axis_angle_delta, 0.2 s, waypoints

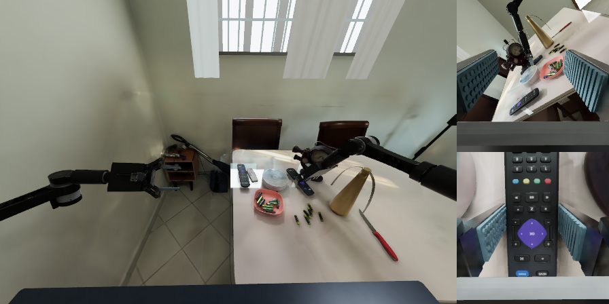R 685 -416 23, 41 11 -91, 25 -97 0, 49. L 485 170 248, 10 -99 -13, -74 1 -67, 65. Base. Camera 101 0 623, 82 -2 -57, -2 -100 1

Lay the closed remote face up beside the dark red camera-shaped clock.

right position: 0.1 0.0 -0.1; rotation: 1.00 -0.03 0.00 0.2; gripper: 3.9
left position: 0.0 0.0 0.0; gripper: 6.6
base: 0.0 0.0 0.0
